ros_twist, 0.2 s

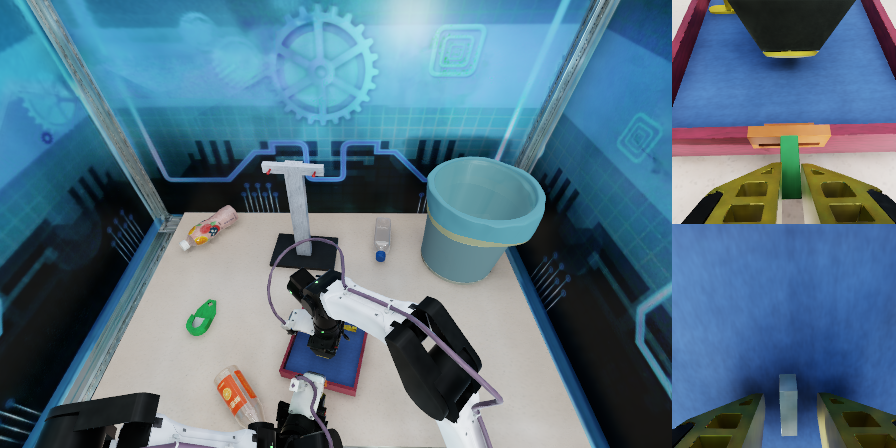R 291 -27 38, 2 0 -100, 97 -23 2, 27. L 177 3 38, 80 -18 -57, -22 -97 -1, 10. Camera -42 -63 807, 69 3 -72, 2 -100 -1

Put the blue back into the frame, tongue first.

right_twist: {linear: {x: 0.008, y: -0.018, z: 0.082}, angular: {x: 0.10, y: -0.05, z: 0.00}}
right_gripper: {position: 0.027}
left_twist: {linear: {x: 0.000, y: 0.000, z: 0.000}, angular: {x: 0.00, y: 0.00, z: 0.00}}
left_gripper: {position: 0.000}
